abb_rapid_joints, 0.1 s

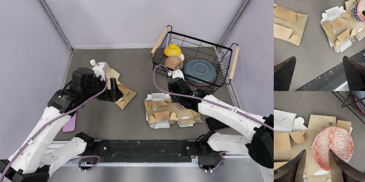R joints 39 70 44 -26 29 14, 268 -181 126, 71 -5 -70, 16 -96 23, 42. L joints -26 53 59 -45 12 -20, 214 150 253, 59 -52 -62, -35 -86 38, 86. Camera -109 19 850, 48 3 -87, 0 -100 -4
T_ROB_R: MoveAbsJ [39.3,69.9,43.9,-26.3,29.5,13.9], vmax, fine, tool0;
T_ROB_R: g_MoveTo 41.9;
T_ROB_L: MoveAbsJ [-26.1,52.5,58.9,-45.1,12.0,-19.7], vmax, fine, tool0;
T_ROB_L: g_MoveTo 85.9;

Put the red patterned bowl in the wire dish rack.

T_ROB_R: MoveAbsJ [38.6,72.5,41.3,-23.1,29.3,12.5], vmax, fine, tool0;
T_ROB_R: g_MoveTo 42.3;
T_ROB_L: g_MoveTo 85.6;
